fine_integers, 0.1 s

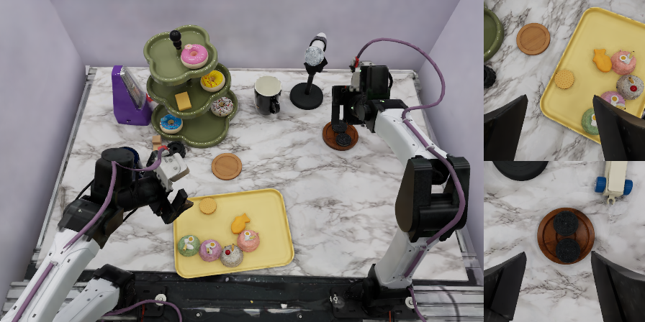R 477 -275 132, 71 4 -70, 5 -100 0, 74. L 212 158 188, 51 -70 -50, -83 -56 -7, 75. Camera -165 16 955, 51 0 -86, 1 -100 0
47690,-27544,13164,-28818,-771,-11988,7429,21196,15757,18800,21004,-11700,12668,7520

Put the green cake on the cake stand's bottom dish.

47681,-27515,13158,-28805,-785,-11981,7456,17542,15448,13649,19915,-13296,10672,7474
